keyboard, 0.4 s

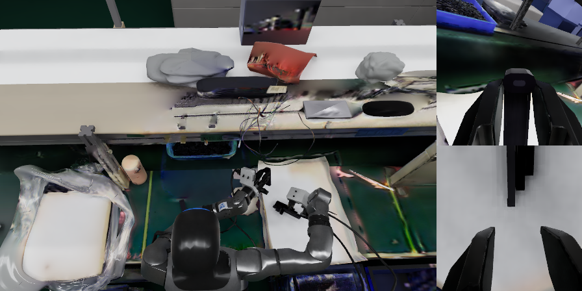R 339 993 303, -4 100 3, 50 -1 86, 32. L 188 897 421, 64 9 76, 70 -47 -54, 20. Camera 1101, 1 86 51, 100 -1 0

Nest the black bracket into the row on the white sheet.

R> a58 r42 w49 i16 e15 j29 L> x20
